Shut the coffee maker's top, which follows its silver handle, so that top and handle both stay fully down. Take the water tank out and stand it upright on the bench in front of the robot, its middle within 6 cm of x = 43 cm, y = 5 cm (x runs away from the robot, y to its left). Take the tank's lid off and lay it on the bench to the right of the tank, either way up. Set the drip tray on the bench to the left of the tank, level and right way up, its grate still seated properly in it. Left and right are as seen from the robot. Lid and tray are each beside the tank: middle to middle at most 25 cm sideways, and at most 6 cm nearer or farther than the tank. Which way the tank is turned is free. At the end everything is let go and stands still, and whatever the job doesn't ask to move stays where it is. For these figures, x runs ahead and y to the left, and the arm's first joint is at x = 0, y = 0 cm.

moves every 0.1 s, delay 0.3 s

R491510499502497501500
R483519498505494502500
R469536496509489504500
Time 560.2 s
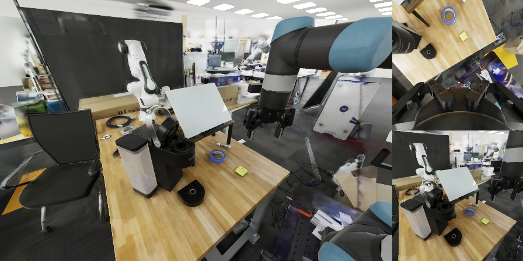C530 R556565344501600500600498508085

R458549494512485506500
R449559493514482507500
R444565492515480508500
R441569491516479508500
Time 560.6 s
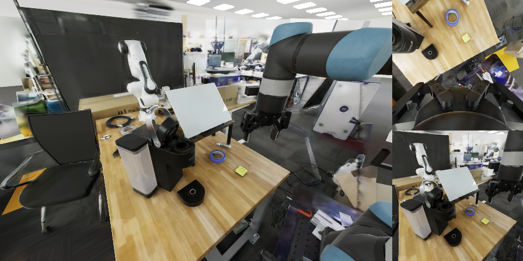C530 R552569345500600504599500512085

R440570490516478508500
R440571489516478508500
R440571488516478508500
R441571488516478508500
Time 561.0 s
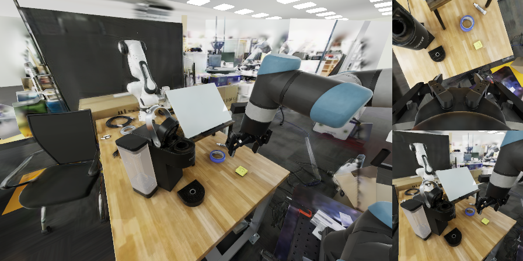C530 R539583344491598516596504528085

R441571488516478509500
R441571488517478509500
R441571488517478509500
R443570489516478508500
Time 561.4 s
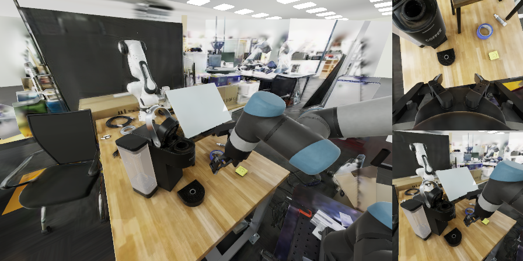C530 R522602342479594528588505548085

R445570489516479507500
R451568493513482506500
R456566497511485505500
R462565503508489503500
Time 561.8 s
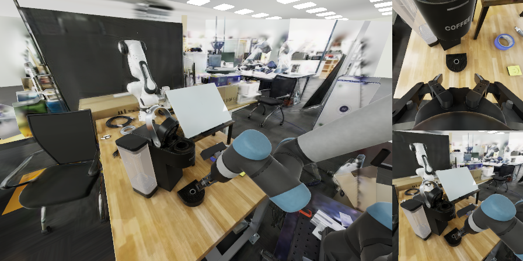C530 R508616341468588536579504562085

R466564508506493502500
R476549508503495501500
R484534506502497501500
R492520503
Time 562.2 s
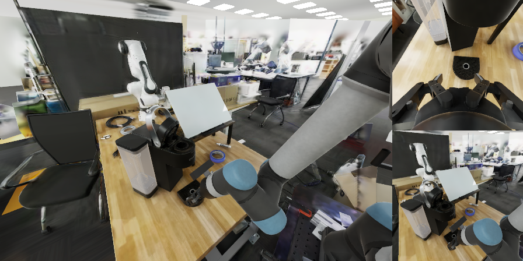C530 R496633341458582539569501572085

R496511500
R499506499
R500503499
R500502499
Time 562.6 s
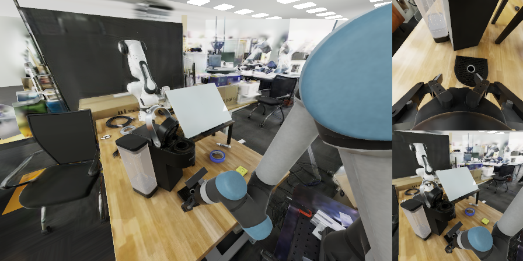C530 R492641342457581540568500574085

hold
hold
hold
hold
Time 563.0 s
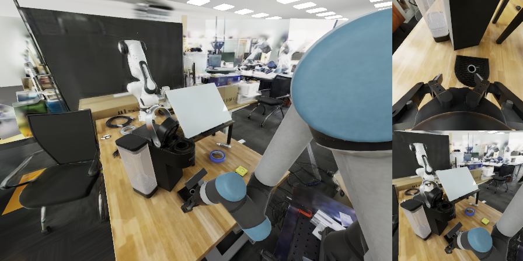C530 R492642342456581540567500574085

R494502505
R488505511
R481508518
R477510522
R480512521
R484512518
R489513513
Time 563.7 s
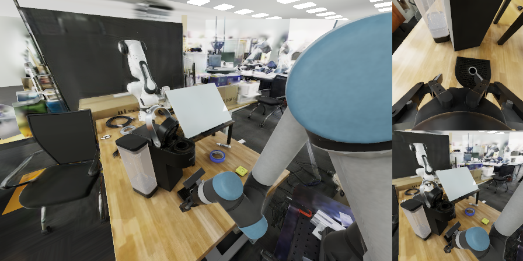C530 R489643345456581540567500574085

R494513509
R497513506
R499513504
R500510503
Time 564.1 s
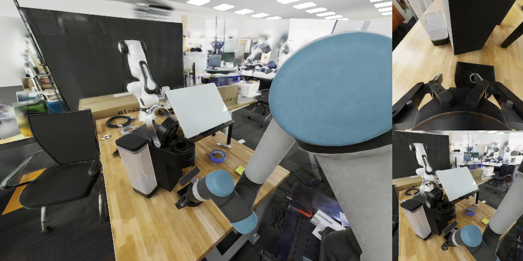C530 R485646348456581540567500574085

R500507503
R500504503
R501502502
R501501502
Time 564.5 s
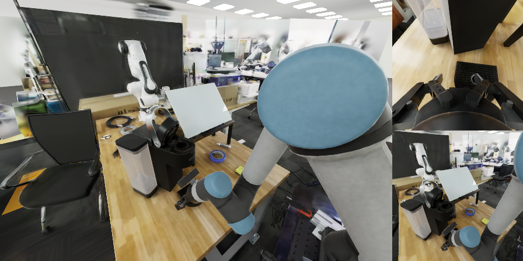C530 R484649349456581539567500574085

R501501502
R501501502
hold
hold
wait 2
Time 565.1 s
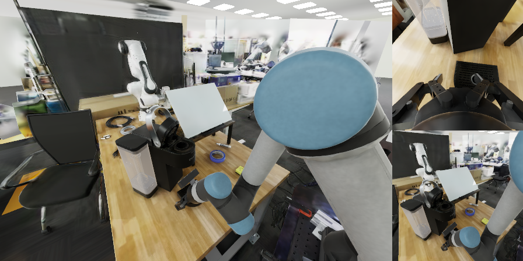C530 R484649349456581540567500574085

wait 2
R500499492
R500499485
R500499473
R500499464
R501499454
R501499447
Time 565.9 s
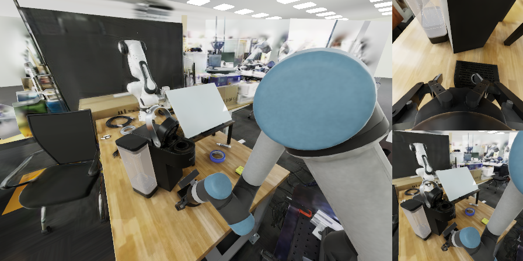C530 R485650347456581540567500574085

R501498442
R501498439
R502498440
R502498442
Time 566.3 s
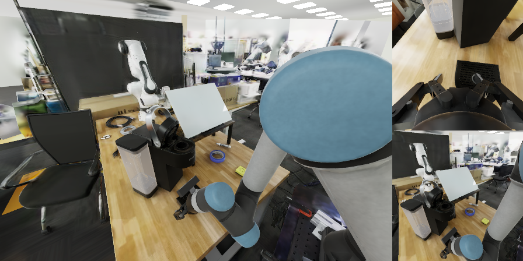C530 R485650337457581540567500574085

R502498450
R501498457
R501498470
R501498481
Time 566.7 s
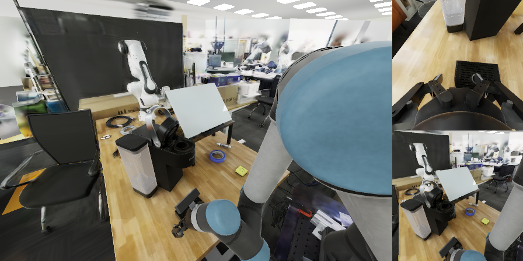C530 R485650325457581540567500574085

R501498489
R501498494
R501498496
R501498497
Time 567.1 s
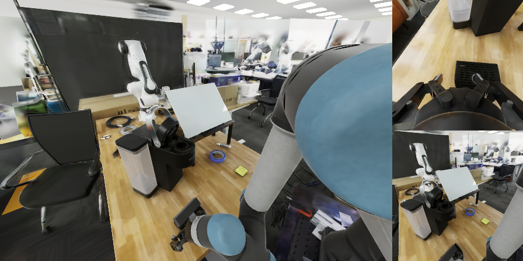C530 R485650317457581540567500574085

R501498498
R500499498
R500499499
hold
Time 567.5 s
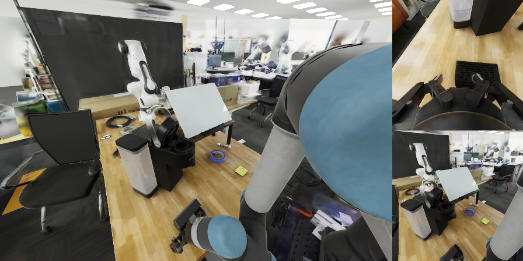C530 R485650316456581540567500574085

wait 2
R500486501
R500472501
R504451507499499498500
R507434512498498497500
R513423521497497495500
R517417527495496494500
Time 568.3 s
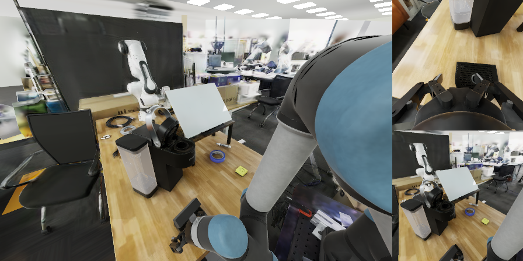C530 R485647315456581540567500574085

R521415532495495493500
R523414535494495492500
R524413536494494492500
R524412537494494492500
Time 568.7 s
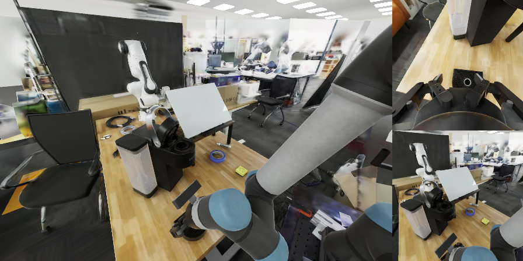C530 R487629319459583537566499576085

R523412538494494492500
R521411539494494492500
R517412541494494492500
R513412543494494492500
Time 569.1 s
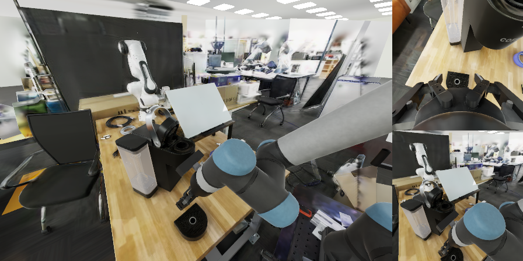C530 R493606329464588530561498579085

R506413545494494491500
R501413548494494491500
R492416551493494491500
R486418553493493491500
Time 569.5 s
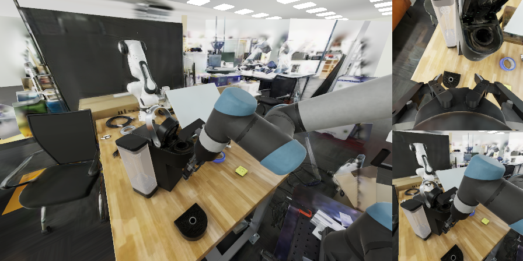C530 R497586339469592524557498582085

R477423555493493491500
R470428557493493490500
R460436559493494491500
R452443560494494491500
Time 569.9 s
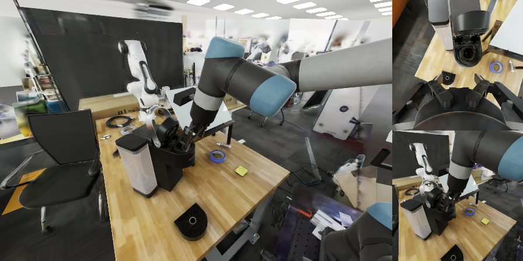C530 R495568349474595518553498585085

R441456559495495493500
R433467558496496494500
R425481555497498496500
R420491552498499498500
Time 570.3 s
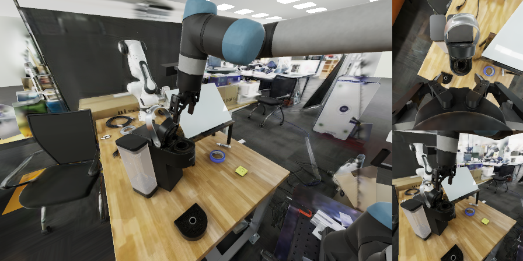C530 R485550364482598511548499588085

R416500549
R414505547
R434507536
R454507524
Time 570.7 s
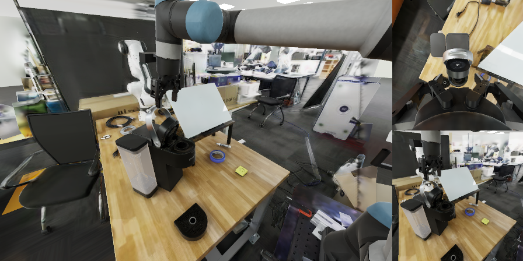C530 R467545377484598508546500589085

R474506514
R486505507
R494503504
hold
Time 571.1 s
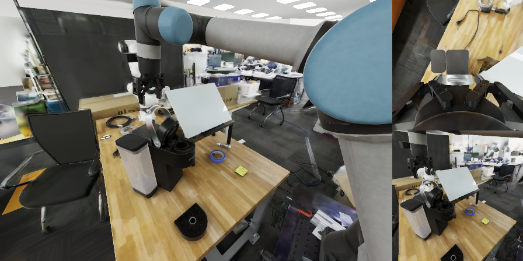C530 R453545385484598508546500589085

R503499500
R504498499
R505497498
R504497498
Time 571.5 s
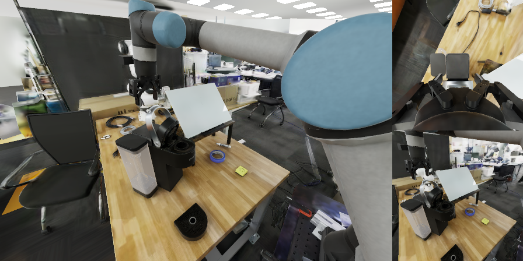C530 R450547386485599508546500589085

R504496499
R503497500
R502497500
hold
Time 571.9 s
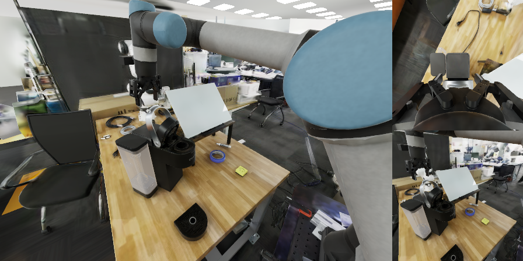C530 R450547386485599508546500589085

hold
hold
hold
hold
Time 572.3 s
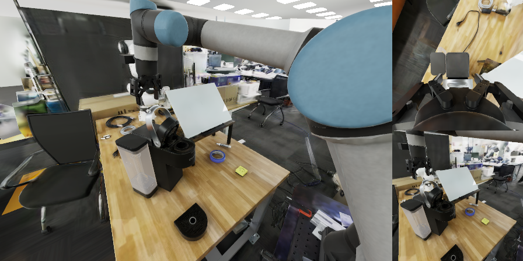C530 R451546386484598508546500589085

hold
hold
hold
R499502501
R499502501
R499503500
R499502500
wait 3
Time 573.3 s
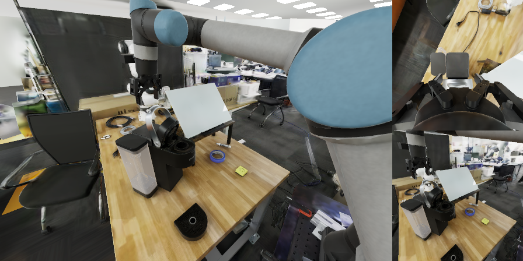C530 R451546386484598508546500589085

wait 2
R499510500
R499521499
R500536498
R502547496
R513534490
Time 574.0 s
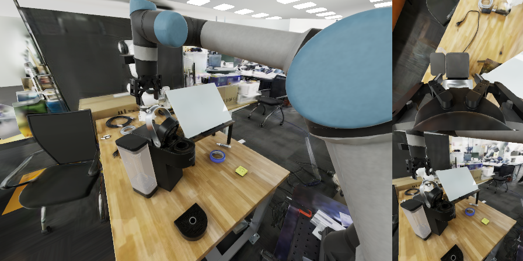C530 R451548386484598508546500589085

R524519484
R533504479
R540494477
R544492476
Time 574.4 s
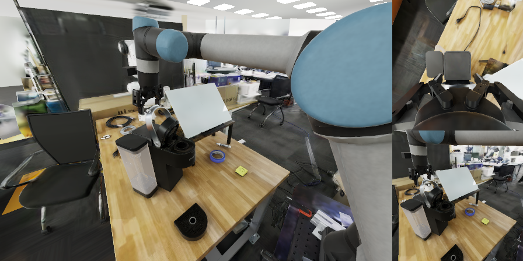C530 R452558385485599508546500589085

R547494476
R548499476
R548504476
R547510476
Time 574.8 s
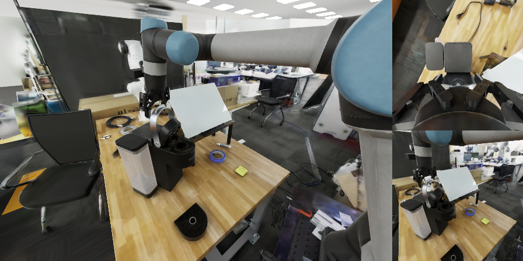C530 R459557380485599508546500589085

R545515477
R543521478
R541526479
R537531481
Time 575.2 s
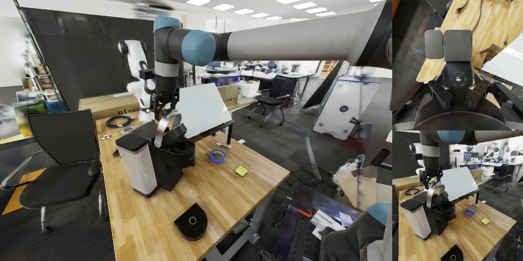C530 R472559374485599508546500589085

R534535483
R529537485
R525539487
R520536490
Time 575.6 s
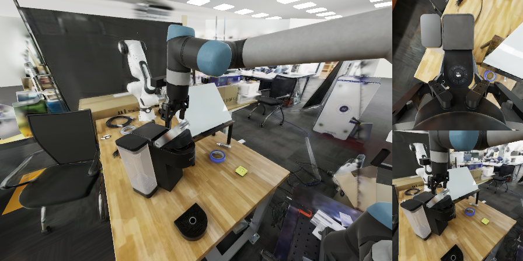C530 R481566369485599508546500589085

R516533492
R511527495
R508523497
R506515498
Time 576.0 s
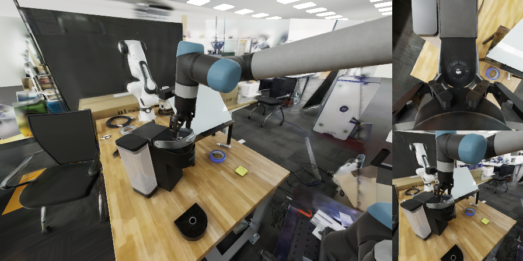C530 R486575367484598508546500589085

R504509499
R503505499
R502503500
R502502499
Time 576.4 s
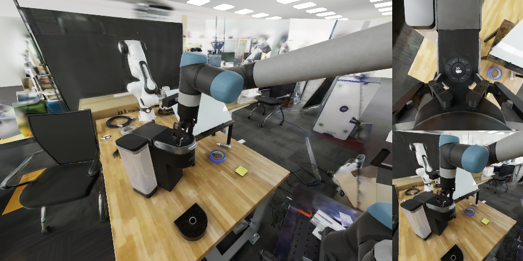C530 R487580366484598508546500589085

R502502499
R502502499
R502502499
R500489499
R497477500500499499500
R476476501499495498500
R455476502499491497500
R435484504499487496500
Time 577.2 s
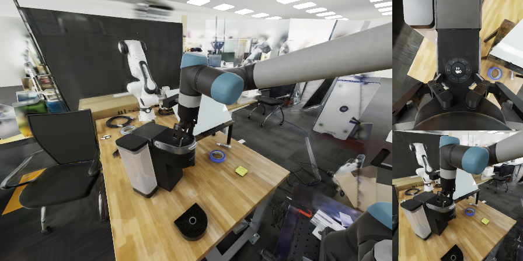C530 R487580366484598508546500589085

R422491504499484495500
R415497505499483494500
R411500505499482494500
R410502504499482494500
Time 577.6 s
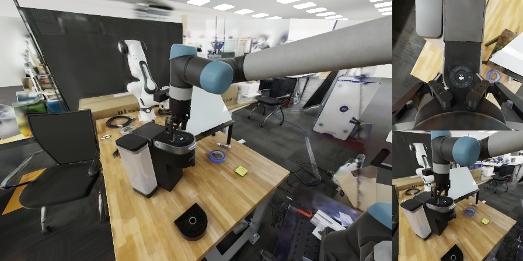C530 R478574367486599506541500591085

R409503504499482494500
R409504504499482495500
R409504504498482495500
R431504503499486496500
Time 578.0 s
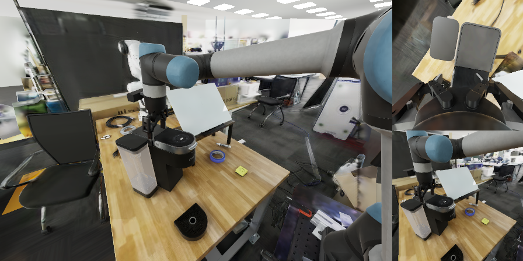C530 R455574369490599503526499597085

R454503501499490497500
R475502500500494498500
R488501499500497499500
R495501499
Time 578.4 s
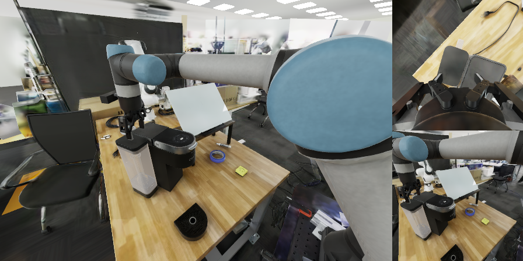C530 R437574370494600501514500599085

R497501499
hold
hold
hold
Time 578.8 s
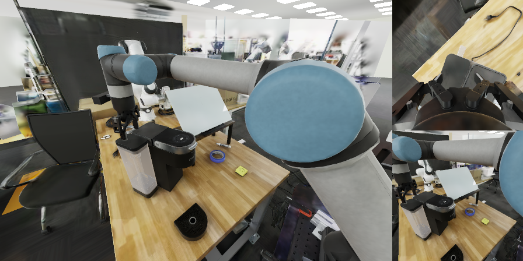C530 R432575370495600501511500599085

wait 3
R492499501
R483498501
R469498502
R458498503
R460505503
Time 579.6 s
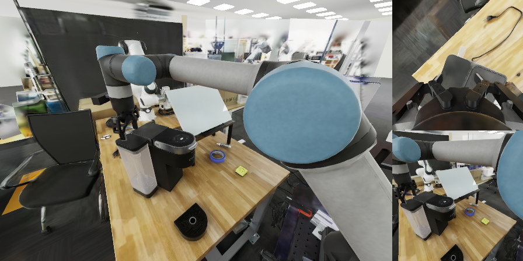C530 R431575370495600501510500599085

R465512502
R476522501
R486528500
R494528500
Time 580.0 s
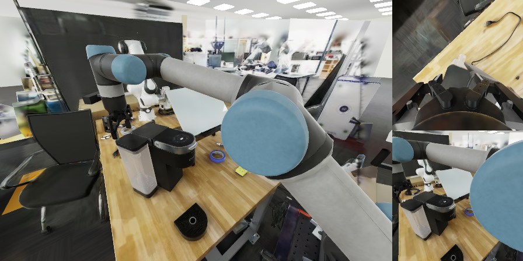C530 R423575371495600501510500599085

R498526500
R502522500
R504516499
R506511499
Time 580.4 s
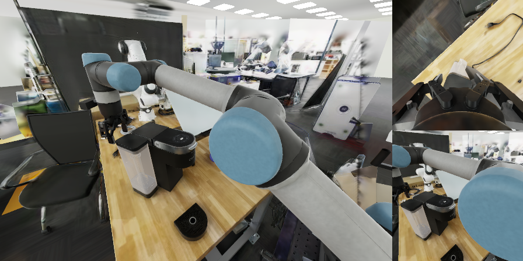C530 R418581371495600501510500599085

R508508499
R507504500
R505500501
R504498502500501500460
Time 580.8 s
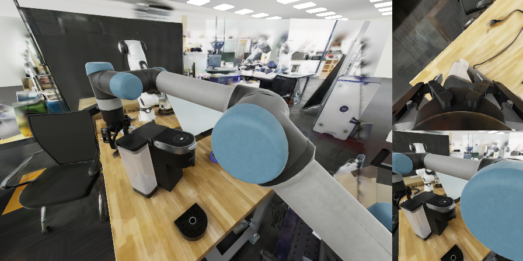C530 R419587370495600500510500600085

R503496502500501500460
R502496502500501500460
R502495502
R501495502500501501460
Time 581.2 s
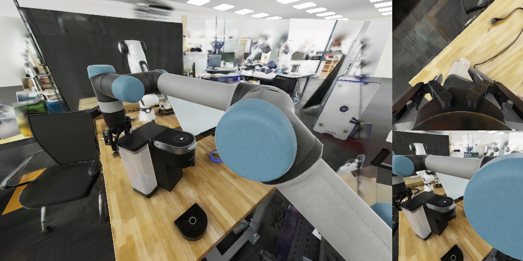C530 R420588370495600500510500600085

R501495502501501501460
R500495502501501501460
R500497501500500501460
hold
